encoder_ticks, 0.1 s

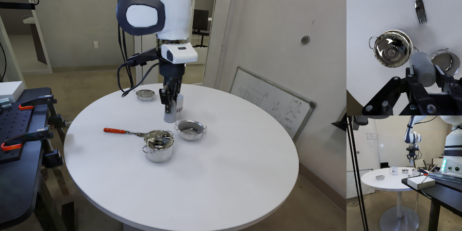R joints -4 30 -7 -123 8 155 28, 560 -112 159, 3 1 -100, 71 71 2, 38. Camera 333 -599 458, 37 77 -52, 91 -41 6
2005,2391,1965,644,2136,3809,2367,38

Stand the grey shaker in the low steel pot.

2031,2459,1963,776,2123,3725,2406,0
